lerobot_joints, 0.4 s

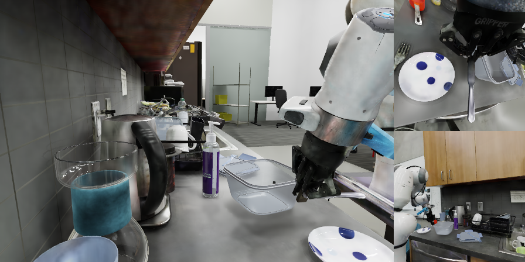R joints 18 18 24 -112 -31 109 51, 464 279 84, 3 -43 -90, 9 -90 43, 14. Camera 701 722 304, -4 -98 -19, -100 4 0
{"j1.pos": 17.7, "j2.pos": 18.4, "j3.pos": 23.8, "j4.pos": -111.7, "j5.pos": -30.6, "j6.pos": 109.1, "j7.pos": 51.2, "grip.pos": 16}

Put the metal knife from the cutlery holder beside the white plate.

{"j1.pos": 18.6, "j2.pos": 26.1, "j3.pos": 21.7, "j4.pos": -110.3, "j5.pos": -35.3, "j6.pos": 114.9, "j7.pos": 55.9, "grip.pos": 0}
